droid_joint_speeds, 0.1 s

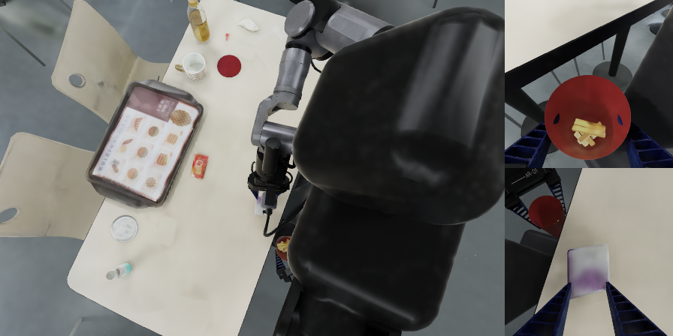R joints -56 -41 86 -124 -50 54 -101, 141 40 62, -16 51 -84, 95 32 1, 47. L joints 10 46 -96 -72 -113 63 -50, -3 162 -63, 65 -55 -53, -64 -77 0, 78. Camera 161 97 928, 7 -15 -99, -92 -40 0

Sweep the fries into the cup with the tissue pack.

[0.13, -0.64, 0.03, -0.02, -0.31, -0.51, -0.68, 0.65, 0.12, 0.57, 0.01, -0.95, 0.07, -0.09, 0.44, 0.27]
